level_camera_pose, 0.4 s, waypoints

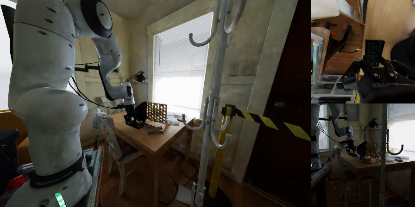R -185 338 708, 17 98 -11, 53 1 85, 55. Camera 439, 0 22 98, 100 -2 0
R454584427517598489553501585055

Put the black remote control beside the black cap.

R444582438517598489551501586014
